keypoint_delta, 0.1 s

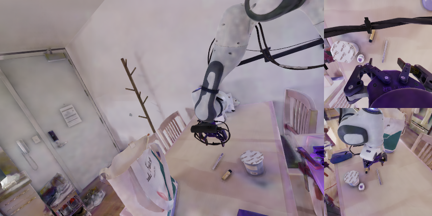R 132 492 703, -2 100 0, -79 -1 61, 88. Camera 620, -9 24 97, 93 37 0

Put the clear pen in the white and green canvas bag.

R486533515495500489514502511
